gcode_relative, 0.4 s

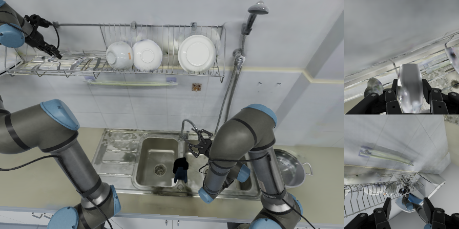R 404 -96 445, 54 83 17, -65 53 -54, 61. L 698 613 691, 44 -10 -89, -34 -94 -6, 46. Camera -104 -39 1162, 67 4 -75, 5 -100 0

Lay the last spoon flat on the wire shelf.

T1 G91 G1 X0.0 Y0.0 Z0.0 A0.0 B0.0 C0.0 S61.3
T2 G91 G1 X0.3 Y0.0 Z-9.5 A0.0 B0.0 C0.0 S5.2
